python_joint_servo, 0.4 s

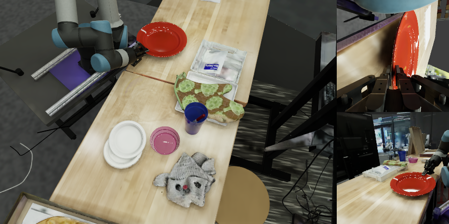R joints -223 -112 144 -71 -52 117, 256 153 40, -3 87 -50, -1 50 87, 8. Camera 858 -348 900, -30 34 -89, 75 67 0
arm.servo_j([-3.889, -1.963, 2.517, -1.236, -0.905, 2.036])
arm.gripper.move(0.008)

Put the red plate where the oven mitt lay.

arm.servo_j([-3.891, -1.960, 2.522, -1.250, -0.907, 2.038])
arm.gripper.move(0.030)
